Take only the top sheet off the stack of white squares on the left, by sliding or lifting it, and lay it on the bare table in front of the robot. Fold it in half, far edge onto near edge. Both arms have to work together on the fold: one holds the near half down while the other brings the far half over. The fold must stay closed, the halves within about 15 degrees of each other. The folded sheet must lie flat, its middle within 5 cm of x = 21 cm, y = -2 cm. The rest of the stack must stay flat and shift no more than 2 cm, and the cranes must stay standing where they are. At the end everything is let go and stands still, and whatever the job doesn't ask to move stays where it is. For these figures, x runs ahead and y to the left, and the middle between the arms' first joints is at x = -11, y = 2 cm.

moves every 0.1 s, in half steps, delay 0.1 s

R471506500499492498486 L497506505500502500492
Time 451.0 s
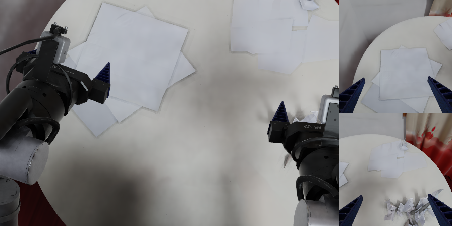C575 R560725315504558582600503493104e547721209 L455726339529556577593501464103e421722236

R440514502501484496486 L494514508500504500492
R436514501501482496492e523498477 L490516509e450490506
R438516501501484496483e540494479 L486522510498504501485e434486508
R434516502500482494484 L489528511497510503485
R426520502498478494491 L485532514497508503492
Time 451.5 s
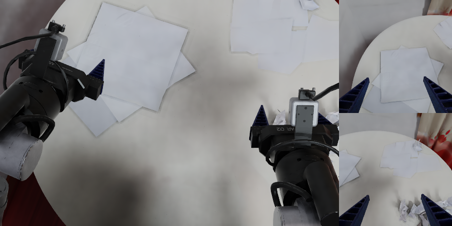C575 R548727316497557582600500503083e550721206 L454728341532556576592501461089e413721237

R457512502499488496500e532494497 L488518510
R460516505501488498483e542490501 L486520510498504501482e462486504
R444520514502482493484 L486528516498508501482e454484507
R432528515498480494492 L480538518499508502490
R457516510499488498500e523494516 L488522510
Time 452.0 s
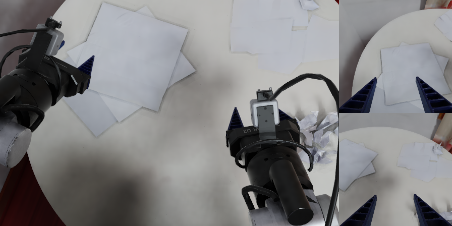C575 R532733317486557581598495520059e555720206 L451735345537557573589501454064e405718239

R463518515499488498483e528492519 L484522511498504501482
R450526522500484494483 L486528516498508501482
R436530524500480494491 L479534520499508502491
R460520513499488496500e512494521 L487518512
R464520518499488498484e518492526 L487520512498504501482
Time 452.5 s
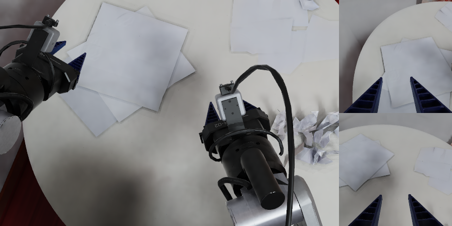C575 R519738322478558578594492532043e557719212 L448742348541558570586502448047e401716241

R454526527501484496484 L488526518498508501482
R444534530500482494491 L481532522498508501490
R464520518501488496500 L487518514
R466522520499488496483e509490531 L487520512498502501482
R452530530501484496484e509486545 L490526515501508502482
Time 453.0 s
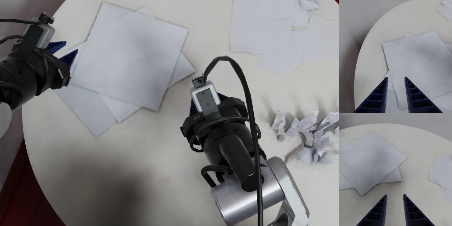C575 R509744327470558576589488544024e558718219 L445748351545559567582501443025e398714243

R447536534500480494491 L485534519499508502490
R470524519499488496500 L491522511
R470520521501490496489 L493520510498504501489
R452528528501484496489 L494528514500510500489
R443536533498480494500 L486536518498508501500
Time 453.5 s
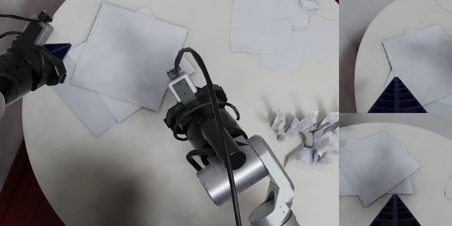C575 R498751334463559571582485555001e558715229 L443754355549560563578501438001e397712247

R470522521499488496500e501482539 L491522511
R471522523501490496500e501480539 L496522507498504501500
R461532530500484494500 L498528507500508500500
R454534529500482494500 L494532508498508501500
R471524523501490496500 L495522505
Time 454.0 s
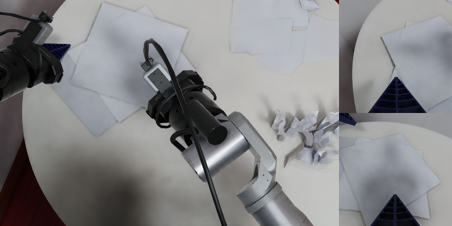C575 R488757340456561566573482565000e555710239 L442761357552561560575501434000e397711251

R478522517499492498500 L499516504500502500500
R477520515499492498500e495478533 L501514502
R483518515499492496500e497476532 L502512501500502500500
R489516511501492496500 L503508503
R491512511 L503506503500502500500
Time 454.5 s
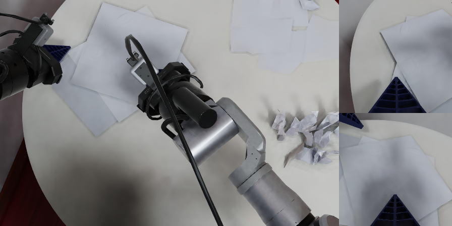C575 R481763345452562562566480572000e551705248 L441765358554561558573501431000e398710253

R487510506499496498500 L502506501e492490508
R490508507e499484519 L502506499e490490507
R491508507500496500500e501482518 L498506501498502501500
R496508507 L500506500
R498508507501498498500 L499504502
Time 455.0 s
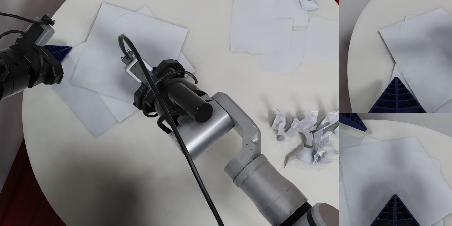C575 R479765347450562560564480574000e550703252 L441767358555562557572501430000e397709255

R495506504
R496502501
Re502492508
Re504492507
hold
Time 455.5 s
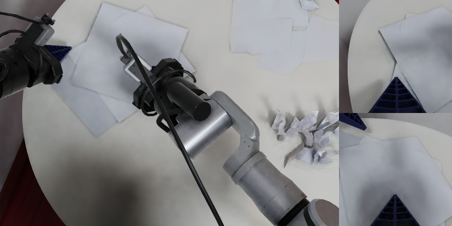C575 R478766347450562560563479575000e549702253 L441767358555562557572501430000e397709255

hold
hold
hold
hold
hold
hold
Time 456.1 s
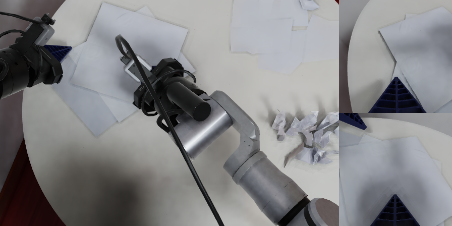C575 R478766347450562560563479575000e549701253 L441767358555562556572501430000e397709255

hold
R500510500 L501510498
R500520500 L503518497
R499522498 L503522495
R499516498 L501516498
R498514499 L501514498
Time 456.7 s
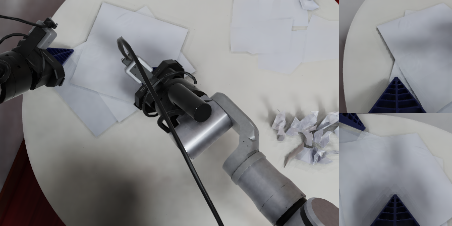C575 R478769348450562560563479574000e548701253 L442770358555562557571501430000e398709255

R495512497e496492509 L501512498e491492505
R498512499e499490511 L499512498e489490505
R502512501 L496514499
R502510499 L498510501
R499508498
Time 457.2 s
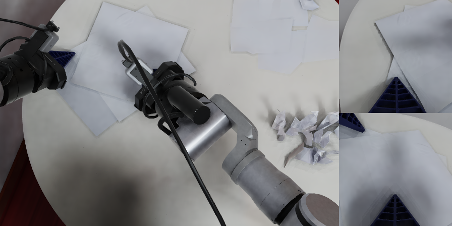C575 R478772348450562560563479574000e547700255 L442773357555562557571501430000e398709256

R499506496 L499504498
R501506496 L499504496
R500506494 L499502496
R500506494 L499502498
R499506496
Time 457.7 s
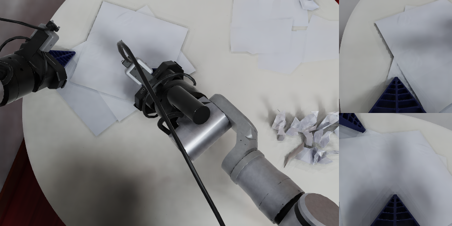C575 R478772348450562561563478574000e547700255 L442773358555561557572501430000e398709256

R501506496
R501506496
R501506496
R501506496
R501506496
R501506496
R501506496
R501506496 L499504498
R501506496 L499506498
R501506496 L499506498
R501506496 L499504498
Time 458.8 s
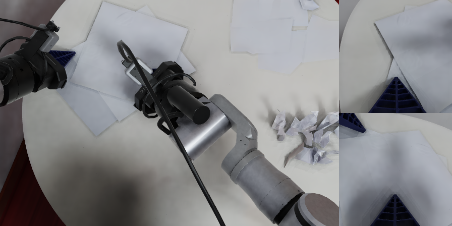C575 R478772348450562561563479574000e547700255 L442774358555561557571501430000e398709256

R501506496 L499504498
R501506496 L499504498
R501506496 L499504498
R501506496 L499504498
R501506496 L499504498
R501506496 L499504498
R501506496 L498504499
R501506496 L499504498
R501506496 L499504498
R501506496 L498504499
R501506496 L499504498
R505510495 L499506498
R510514493 L499506498
R539514485 L499504498
R568514477 L498504499
R553512483 L498506499
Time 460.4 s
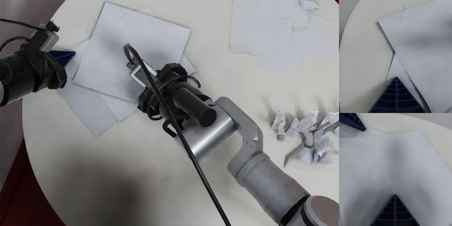C575 R482772347449561561563479575000e551701253 L442774358555561557572501430000e398709256

R547512476 L499506498e487490506
R561512466 L498506499e485488506
R567514467 L497506497
R558514457 L497506497
R555514445497500497500 L497506497
